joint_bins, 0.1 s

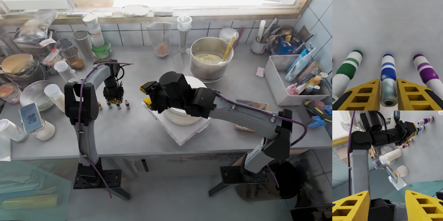R joints 63 94 92 -25 6 108, 239 99 323, 50 74 -45, -45 -22 -86, 38. L joints -8 124 102 -74 1 -8, 388 281 61, -11 0 -99, 1 -100 0, 15. Camera -176 32 882, 52 -2 -85, -3 -100 0

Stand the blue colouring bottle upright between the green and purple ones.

128 128 128 128 128 128 105 128 128 127 128 128 128 0
